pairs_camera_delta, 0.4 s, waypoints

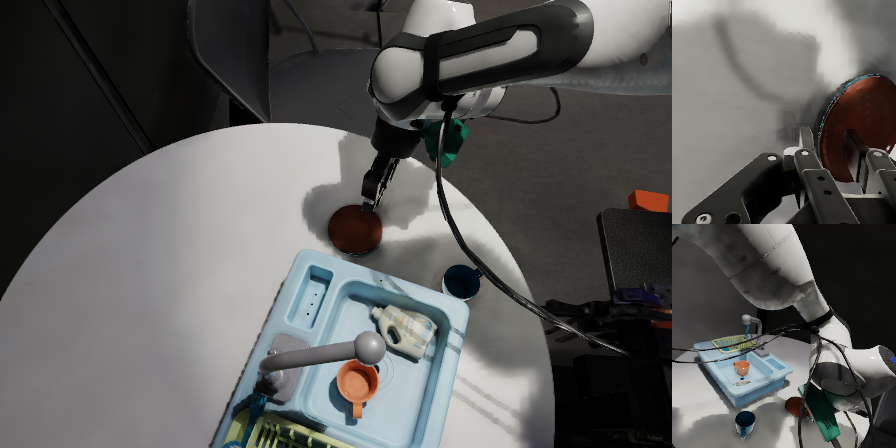R 65 -38 793, -23 76 60, -42 48 -77, 24. Camera 721, 0 -45 -89

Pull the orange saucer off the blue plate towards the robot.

position x=-6 y=+4 z=+12 rotation rx=-0.1 ry=-0.2 rz=-0.2 grip=-1
